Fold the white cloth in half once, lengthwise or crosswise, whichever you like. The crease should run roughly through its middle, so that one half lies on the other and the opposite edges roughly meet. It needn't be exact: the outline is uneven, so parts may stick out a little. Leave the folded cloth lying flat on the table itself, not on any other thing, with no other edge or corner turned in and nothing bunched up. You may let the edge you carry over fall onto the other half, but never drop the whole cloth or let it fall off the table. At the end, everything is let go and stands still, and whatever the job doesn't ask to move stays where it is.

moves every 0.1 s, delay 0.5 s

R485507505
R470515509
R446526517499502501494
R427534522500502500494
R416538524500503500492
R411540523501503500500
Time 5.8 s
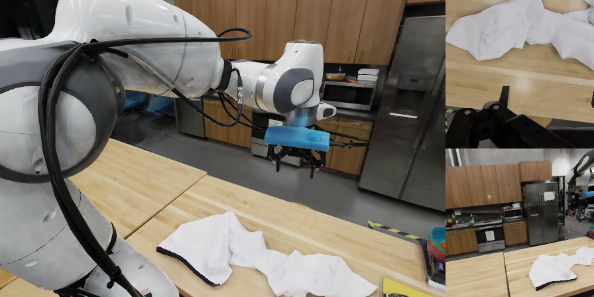C526 R547595388505600505410503544088e452515308

R412541521502503500493
R413542520502504500500
R415543519502504500493
R416543519502504501500
R418544519502504501493
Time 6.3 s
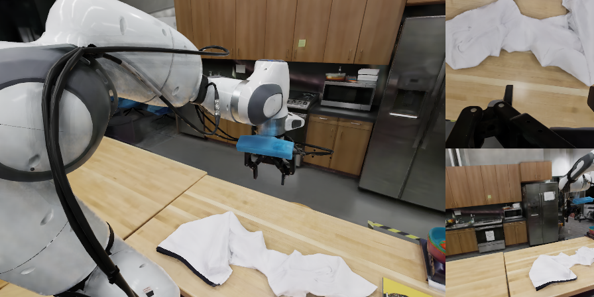C526 R528606396504600502411502545080e449515307

R419545520501504501500
R421548521501504501494
R422551522500504501500
R424555523500504502492
R426558523499504502500
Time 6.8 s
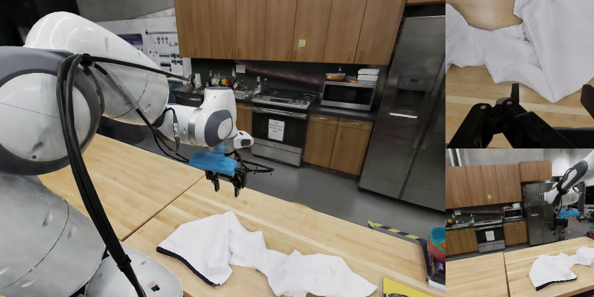C526 R493624406503600501412502547070e445515306

R429562523499504503493
R431566523499504503500
R441567521499504503494
R449567520498503502500
R464562517498503502500
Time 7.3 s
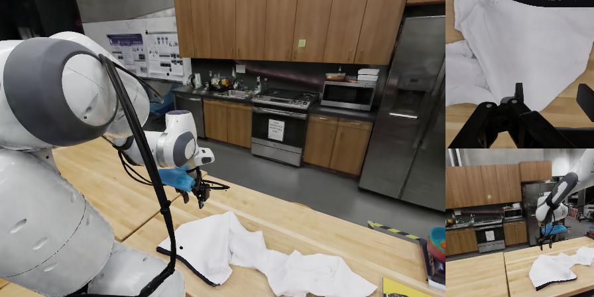C526 R464642414503600502413502550059e445515315

R475558515499502502500
R486540512
R494524509
R498510508
R500501507
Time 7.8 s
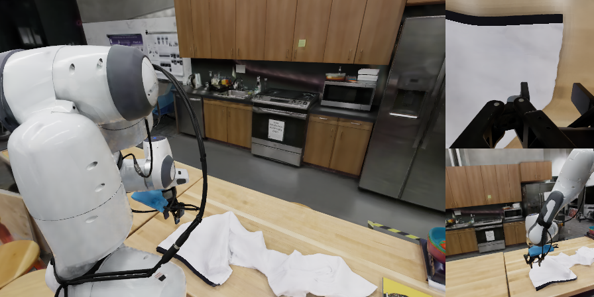C526 R444663419502600501415501552052e450517335

R500498506
R500498504
R501498502
hold
hold
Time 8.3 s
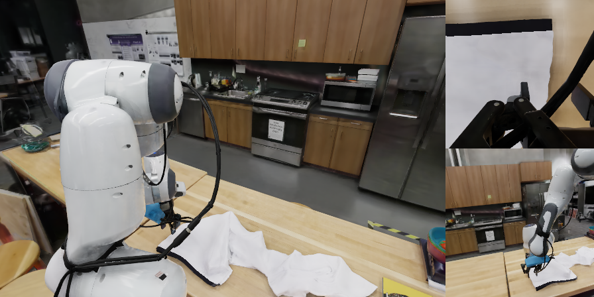C526 R439676421499600499415499553052e455523351

hold
hold
hold
hold
R500502499
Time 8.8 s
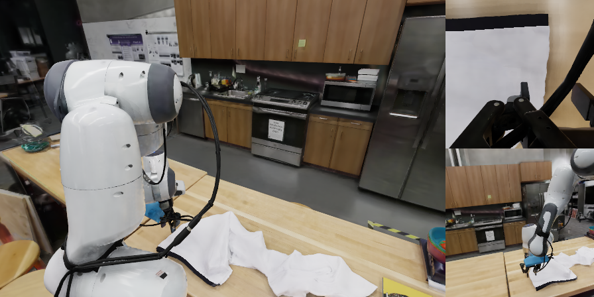C526 R439676423500600500416500554052e455523351

R499505500
R499507500
R499510500
R498513501
R498513502
R497514503
R497515503
R497514504
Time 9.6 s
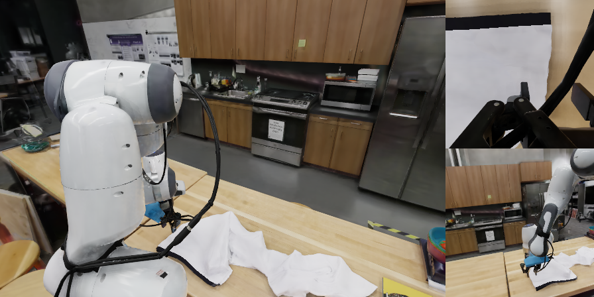C526 R439676422501600500416501554052e455523351

R497515503
R497515503
R497514503
R497514503
R497514503
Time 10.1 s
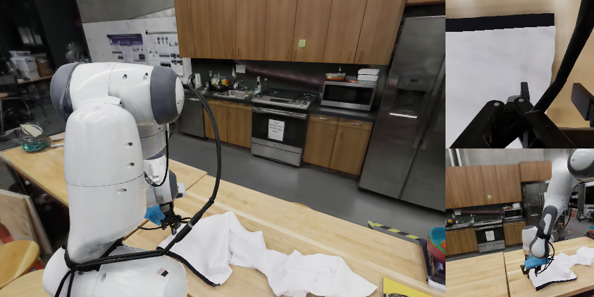C526 R440679422501600500416501554052e455524354

R497514503
R497514503
R497515503
R498514502
R498515502
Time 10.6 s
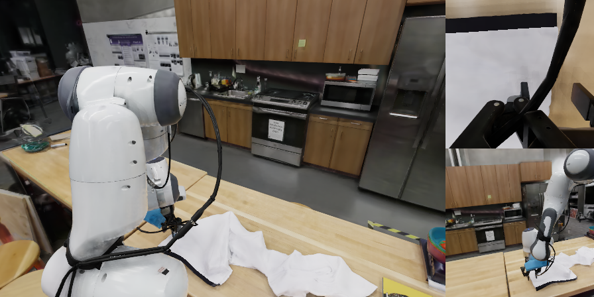C526 R439682422501600500416501554052e455526357

R498517502
R498518502
R497520501
R500500500500500500500
hold
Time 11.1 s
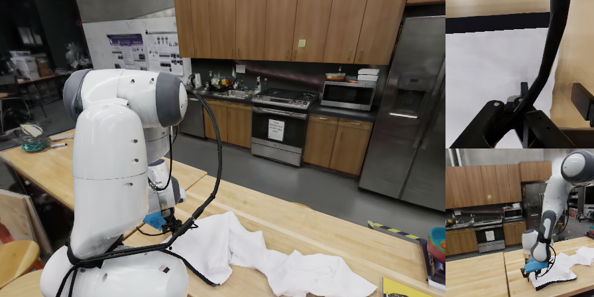C526 R439685423501600500416501554052e455528359

hold
hold
R500500499500500500460
R500500499500500500460
R500500499500500500460
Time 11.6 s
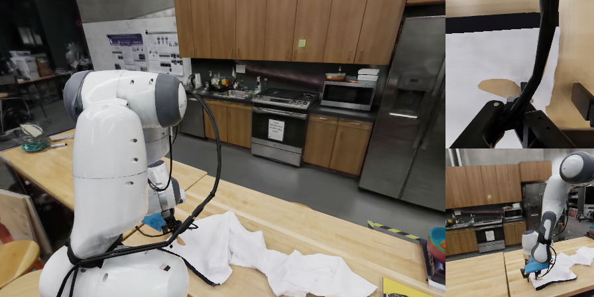C526 R439685423502600501416501554052e455528360

R500501498499500500462
R500501498499500500472
R500501498499500500483
R500501498499500500492
R500501498499500500492
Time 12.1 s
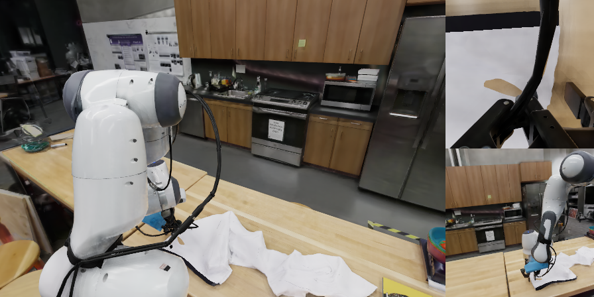C526 R440685423502600501416501554033e455528360

R500501498499500500492
R499501498
R499501498
hold
hold
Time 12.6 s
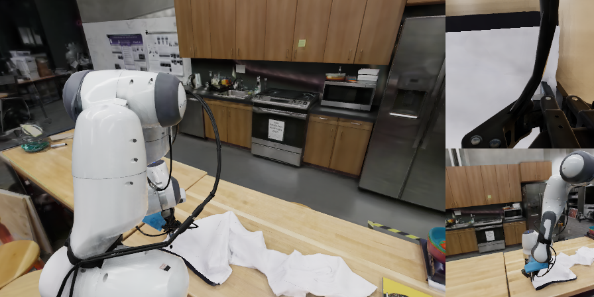C526 R440685423502600501416501554009e455528360

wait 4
R498488500500500503492
R498476501499500505492
R500451501498499508492
R505429501498498510492
R511412501499496511492
R514404500500495510492
R513402500501494510492
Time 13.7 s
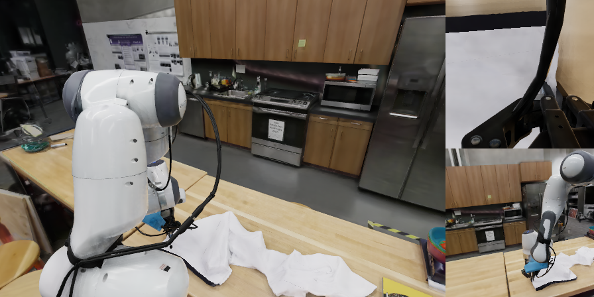C526 R438684422499600499416500554009e454526356

R511403501502493509492
R508405502504494510492
R508406503505495512492
R515408501507497512492
R521410500508499512492
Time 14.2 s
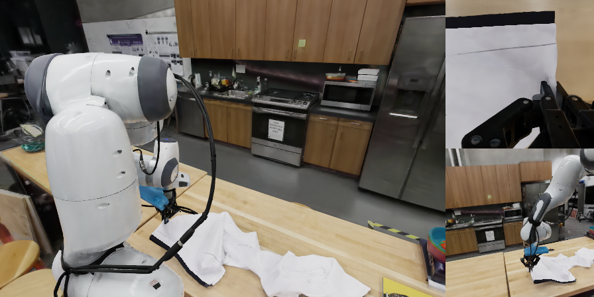C526 R437662422483598493416489553009e453519341

R539421492507499510492
R553431485507499509492
R567445480506499508492
R575454477506499508492
R580464475505499507492
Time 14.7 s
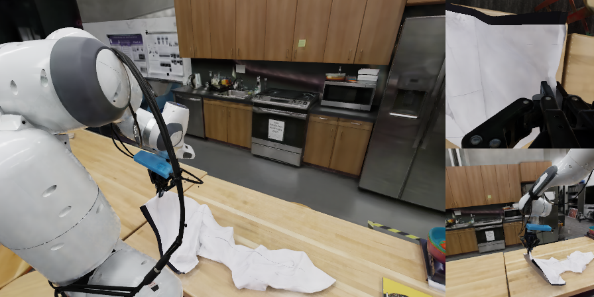C526 R437630422468594494415474546009e443515320

R583470473504499505492
R586477472503498504492
R588482471503498503492
R590489471503497503492
R592495471502497503492
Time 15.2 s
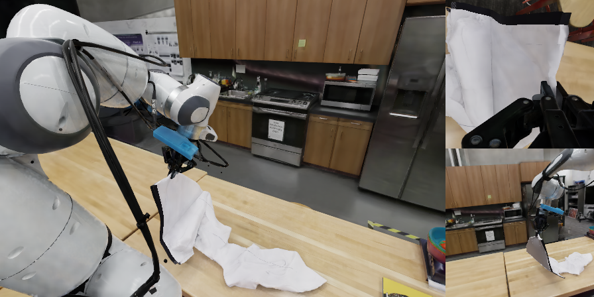C526 R454608415455589499419459542009e442515309

R592504471502497504492
R593511471502496505492
R592520471503496505492
R591527470503496506492
R588536471504496506492
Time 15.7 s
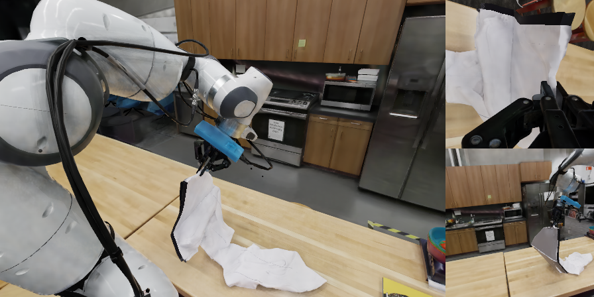C526 R481600404446584503422449536009e447515310

R585542471504496507492
R581550472504496508492
R578554474505497509492
R574560477506498510492
R573566478507499510492
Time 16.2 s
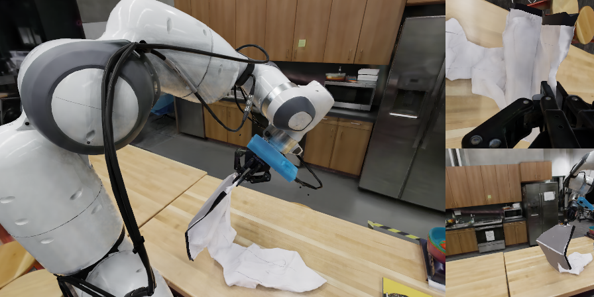C526 R508604394438578508426438528009e460515320

R570575479506499509492
R566581481506500509492
R559586484506500510492
R552589486507500510492
R551585486505500508492
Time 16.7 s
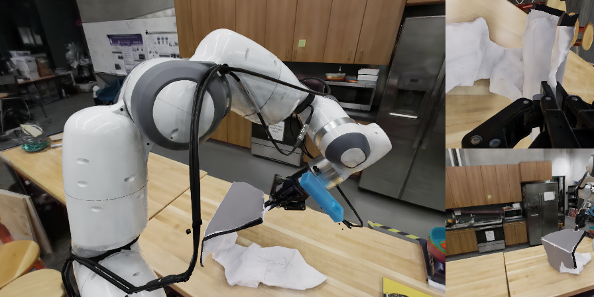C526 R530620384427567512435426517009e482524333

R551580484504500506492
R546570485501500502492
R543562486499500498492
R539551486497500495492
R538544487496499493492
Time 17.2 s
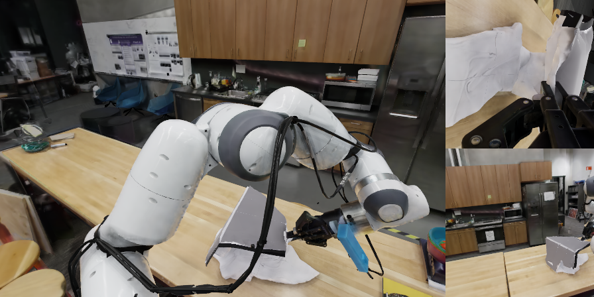C526 R546646379417553520448415507009e507544342

R537532487492499488492
R538523485488499484492
R530514485488499486492
R523508484489499489492
R516505485491500492492
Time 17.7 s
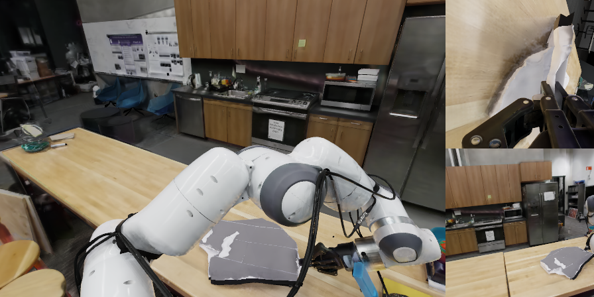C526 R557671375415549521451413505009e521566343

R513505485492500494492
R511505484492500495492
R511505484492500495492
R509503487494500496492
R506502492496500497492
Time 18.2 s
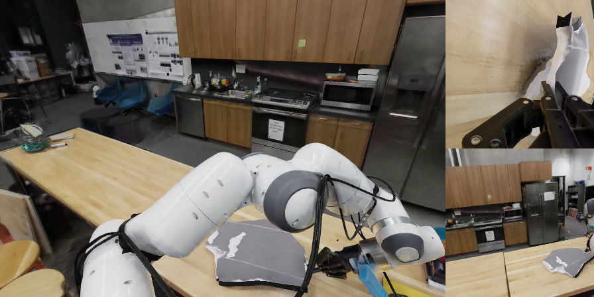C526 R563676375420557519443418507009e522569344

R503502496497500498492
R501502498
R500503499
R499503499
R499503499
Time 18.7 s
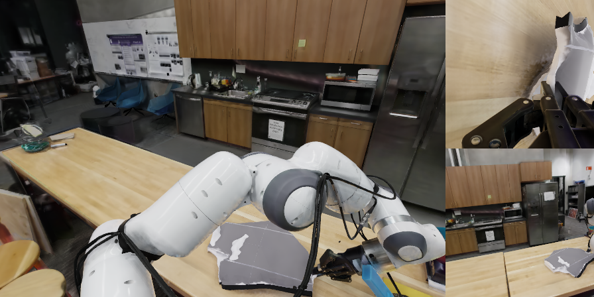C526 R566676372422561516440421512009e522569344

R499503499
R499502499
hold
hold
hold
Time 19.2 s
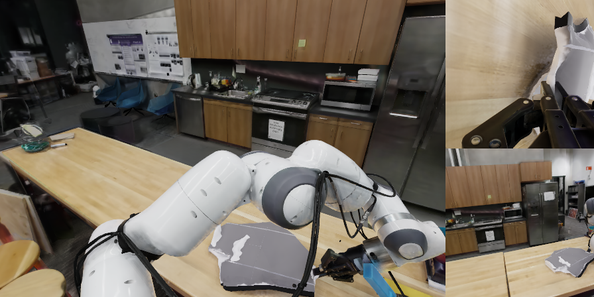C526 R566676371423562515439422514009e522568344

hold
hold
hold
R501498500501500500523
R503497500501500500523
R509489499501499500534
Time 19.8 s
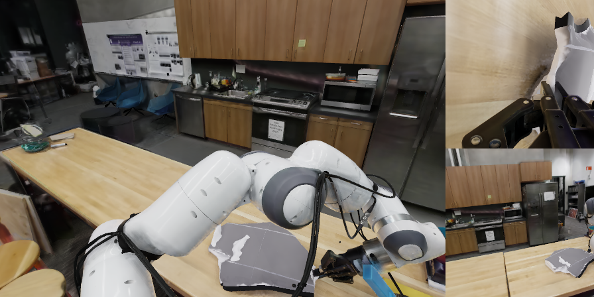C526 R566677371423562515439422514009e522568344

R513480498501499501525
R518461497500499497532
R521444497500500493523
R515426498499500488531
R507415499497501484522
R495412502496501481523
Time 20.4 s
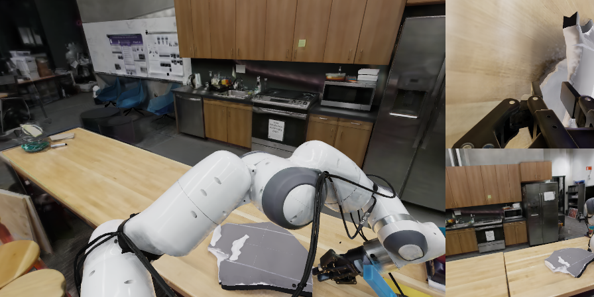C526 R567677371424564515438423514035e521567344

R483414504496501479513
R478439504497501486506
R477464502499502493500
R481487499
R488501496
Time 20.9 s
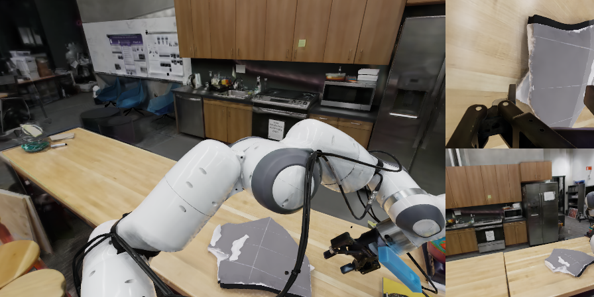C526 R577660369435575512427434515079e516557343

R492504496
R495501499
R498497501
R500494502
R501494503
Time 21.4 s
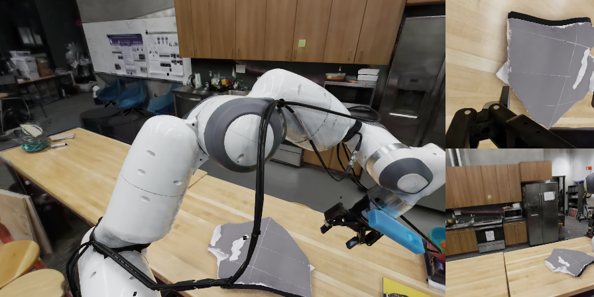C526 R573641370448585510417447517088e501537341

R501495502
R500496502
R500498502
hold
hold
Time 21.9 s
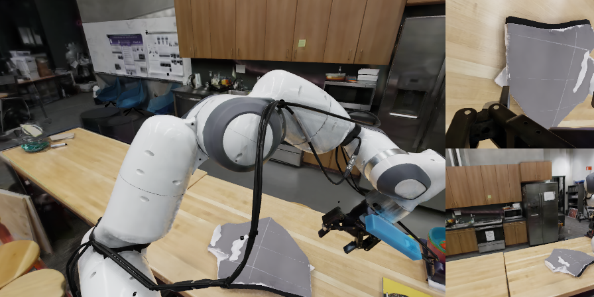C526 R572642370447584510418446518088e501537341

hold
hold
hold
hold
hold
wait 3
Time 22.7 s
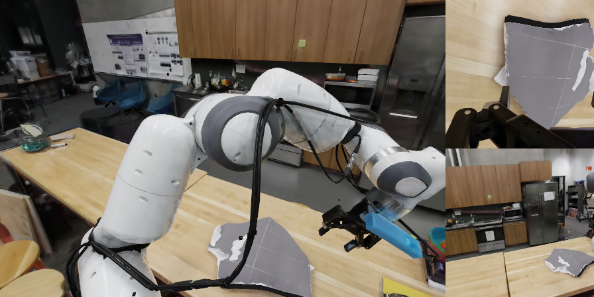C526 R572641370447584510417446518088e500536340

hold
hold
hold
hold
hold
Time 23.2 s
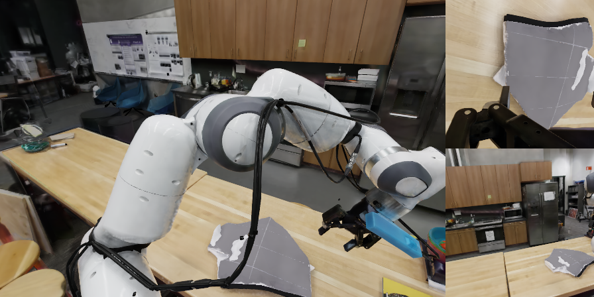C526 R572641370447584511418446518088e501537340

done
